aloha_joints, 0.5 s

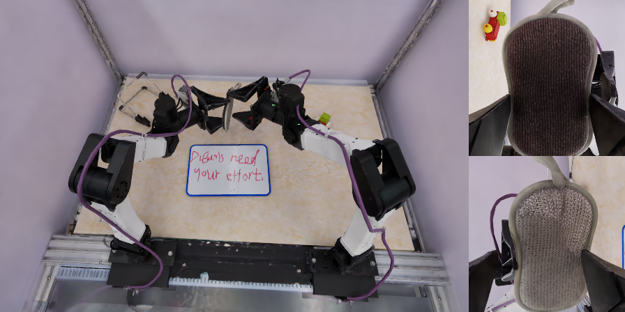R joints 30 105 69 23 -22 81, 421 41 236, 60 78 -21, -9 -19 -98, 87. L joints -13 101 49 48 41 -91, 410 72 218, 59 -81 -6, 9 -1 100, 81. Camera -113 16 861, 49 2 -87, 5 -100 0
[-0.226, 1.767, 0.859, 0.842, 0.721, -1.591, 0.92, 0.516, 1.828, 1.203, 0.405, -0.388, 1.419, 0.99]

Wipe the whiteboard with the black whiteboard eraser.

[-0.223, 1.772, 0.861, 0.848, 0.729, -1.594, 0.79, 0.524, 1.940, 1.105, 0.732, -0.388, 1.564, 1.00]
